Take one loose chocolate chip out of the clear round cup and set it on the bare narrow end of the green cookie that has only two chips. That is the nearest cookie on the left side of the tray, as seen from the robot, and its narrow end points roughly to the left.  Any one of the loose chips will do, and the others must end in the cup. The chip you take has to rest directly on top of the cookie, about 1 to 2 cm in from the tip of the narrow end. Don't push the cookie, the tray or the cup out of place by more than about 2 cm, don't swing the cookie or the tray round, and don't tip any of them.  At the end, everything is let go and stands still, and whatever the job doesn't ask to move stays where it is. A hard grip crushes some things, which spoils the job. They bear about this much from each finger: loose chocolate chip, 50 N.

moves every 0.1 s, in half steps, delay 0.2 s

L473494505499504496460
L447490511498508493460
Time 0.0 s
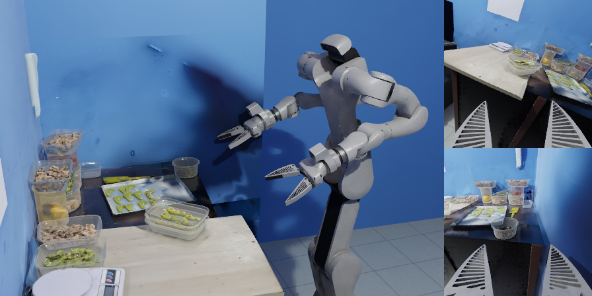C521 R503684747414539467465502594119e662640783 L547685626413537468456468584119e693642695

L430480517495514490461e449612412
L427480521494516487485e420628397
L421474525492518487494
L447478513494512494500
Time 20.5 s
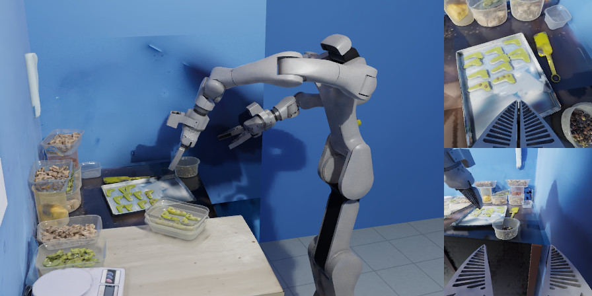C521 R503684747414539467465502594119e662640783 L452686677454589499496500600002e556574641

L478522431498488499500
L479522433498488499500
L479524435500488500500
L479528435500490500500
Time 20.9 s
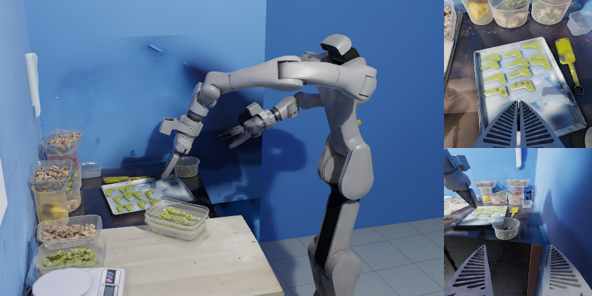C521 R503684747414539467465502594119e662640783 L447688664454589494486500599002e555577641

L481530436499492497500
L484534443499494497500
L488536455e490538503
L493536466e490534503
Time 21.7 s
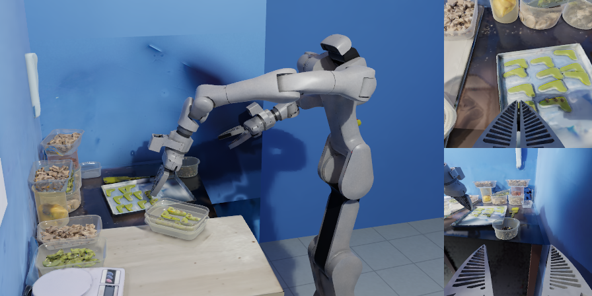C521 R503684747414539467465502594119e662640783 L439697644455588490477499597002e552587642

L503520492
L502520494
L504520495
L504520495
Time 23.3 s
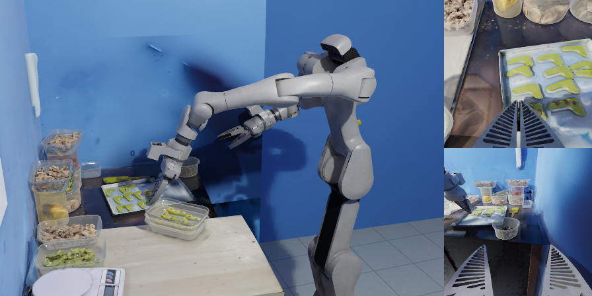C521 R503684747414539467465502594119e662640783 L439703642455589490477500597002e550592644

L500502500
hold
L502504501
L501504503
hold
L500502500
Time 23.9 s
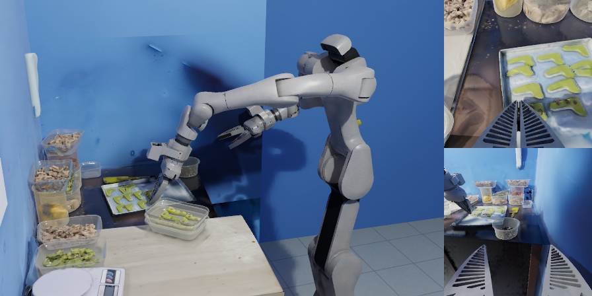C521 R503684747414539467465502594119e662640783 L439703641455589490477500597002e550592644

L500502500500498500514
L498500499500498500514
L497500501500498500508
hold
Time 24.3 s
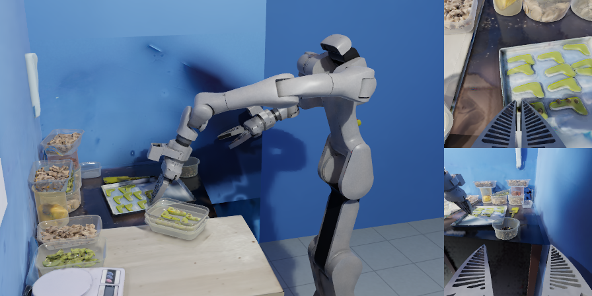C521 R503684747414539467465502594119e662640783 L439704641455589489477500597011e550592644

hold
hold
L502488501
L502476501
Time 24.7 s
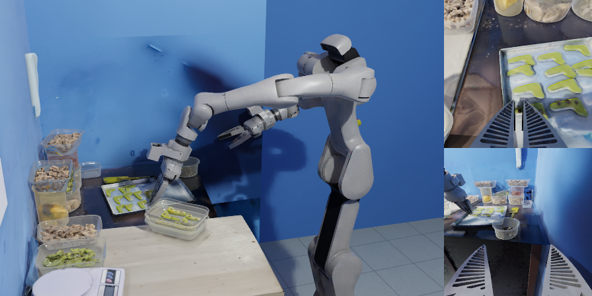C521 R503684747414539467465502594119e662640783 L439704641455589489476500597014e550592644

L508446503
L516426504
L520414503
L525414502
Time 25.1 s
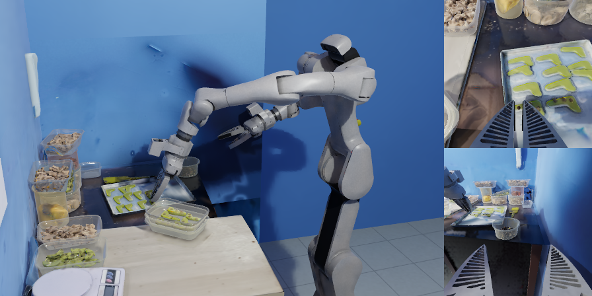C521 R503684747414539467465502594119e662640783 L441698642456589489476500597014e552588642

L520428503
L516440502e525470466
L506464500e514486479
L502490494
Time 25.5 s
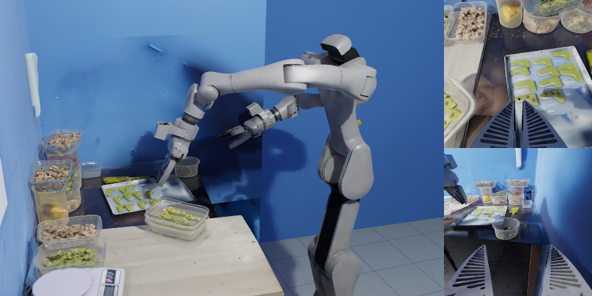C521 R503684747414539467465502594119e662640783 L446684644456589489476500597014e557578634

hold
hold
hold
hold
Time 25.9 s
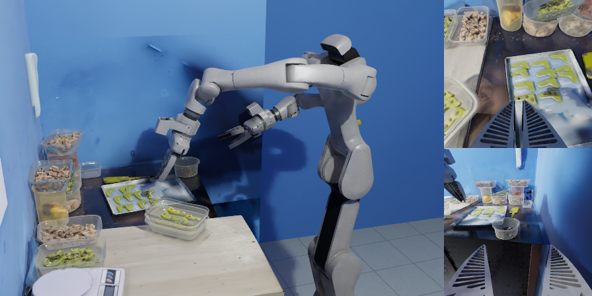C521 R503684747414539467465502594119e662640783 L447681644456589489476500597014e558576632

hold
hold
hold
hold
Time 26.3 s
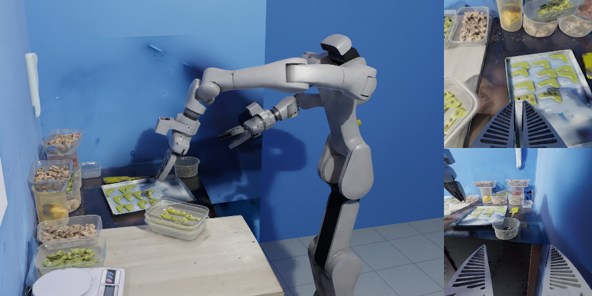C521 R503684747414539467465502594119e662640783 L447681643455589489476500597014e558576632

hold
hold
hold
hold
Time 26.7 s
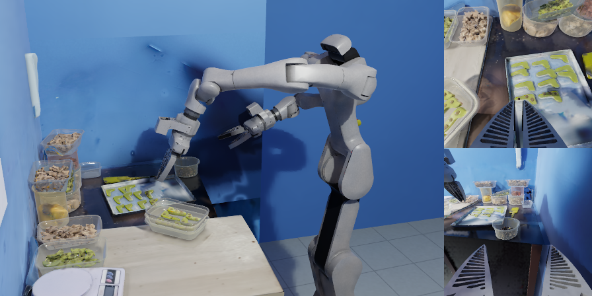C521 R503684747414539467465502594119e662640783 L447681643455589489476500597014e558576632

hold
